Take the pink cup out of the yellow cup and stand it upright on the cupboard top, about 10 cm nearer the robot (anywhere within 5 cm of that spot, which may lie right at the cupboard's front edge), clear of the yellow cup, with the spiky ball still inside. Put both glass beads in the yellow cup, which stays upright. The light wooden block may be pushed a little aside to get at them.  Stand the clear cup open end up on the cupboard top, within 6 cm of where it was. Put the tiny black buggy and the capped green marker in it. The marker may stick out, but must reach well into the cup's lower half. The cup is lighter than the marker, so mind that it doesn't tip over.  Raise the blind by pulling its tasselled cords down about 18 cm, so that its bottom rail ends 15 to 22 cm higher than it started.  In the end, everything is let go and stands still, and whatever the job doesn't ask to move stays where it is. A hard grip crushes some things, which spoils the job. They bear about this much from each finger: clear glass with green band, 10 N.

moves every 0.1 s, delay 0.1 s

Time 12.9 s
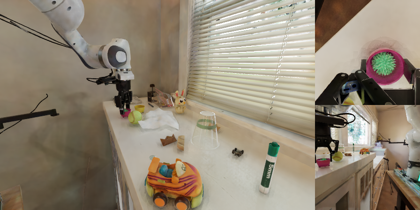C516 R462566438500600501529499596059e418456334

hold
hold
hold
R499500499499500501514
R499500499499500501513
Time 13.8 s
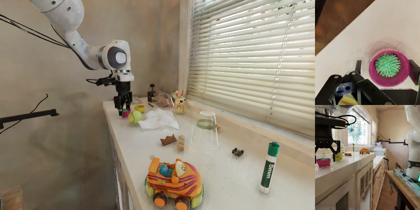C516 R461567436500600499529501596072e417455334

R514439471501500500469
R518431460501499500469
R519446453501499500472
R518465450501498500482
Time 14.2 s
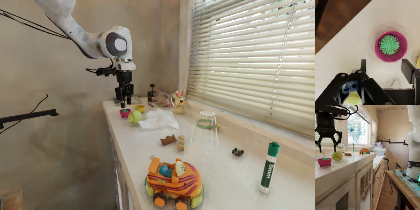C516 R466552430500600500530500595053e413451328

R515482450500498501492
R509493464
R509497465
R510497464
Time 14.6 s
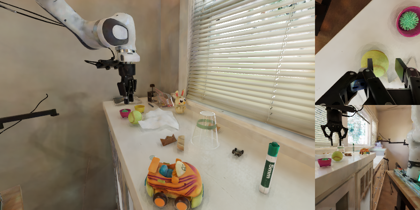C516 R472546416500600499530501595040e408447320

R513497459
R511495468
R512494466
R513495465502499499500
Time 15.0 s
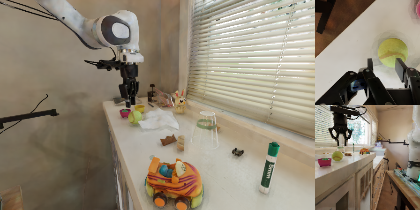C516 R475547405499600498530502595040e405446315

R515495461503499499500
R512495470503499499500
R513495469503498498500
R514496468503498498500
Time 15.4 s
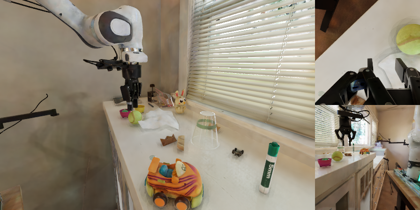C516 R479547394498600498530503595040e402444311

R517496463503498498500
R514496472503498498500
R515495470503499498500
R516495469503498498500
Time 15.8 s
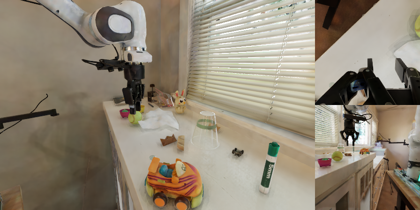C516 R484547383498600498530503595040e399444308

R518496464502498498500
R515496472502498498500
R516497471502499498500
R517498469502498498500
